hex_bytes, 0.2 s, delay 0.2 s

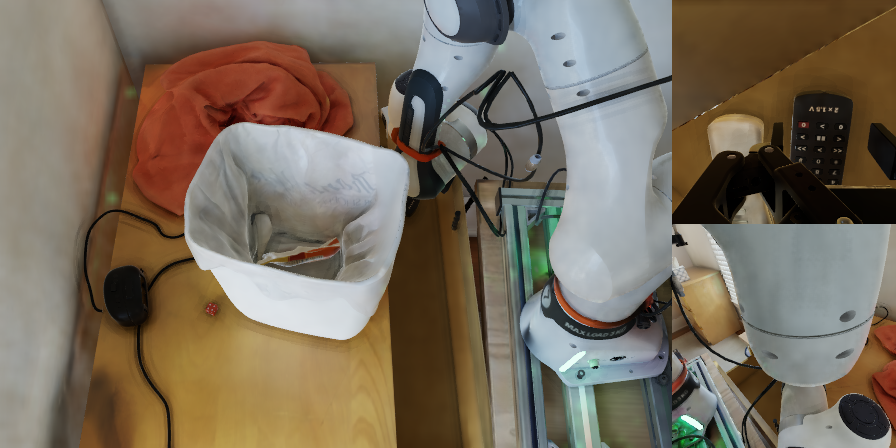R 148 1191 775, 5 100 0, -48 3 -88, 65. Camera 1022, 0 86 51, 100 0 0

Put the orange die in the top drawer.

8247F15997ED7D2811470
